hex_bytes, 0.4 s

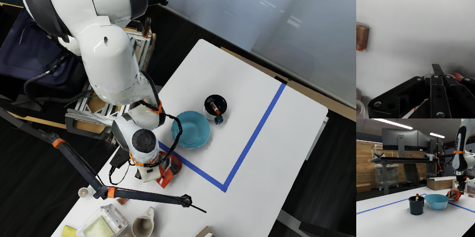R -139 932 63, -12 98 -16, 43 20 88, 0. Camera 997, 0 96 29, 100 0 0

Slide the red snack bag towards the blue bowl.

4CA67280F97D8F7067FF6
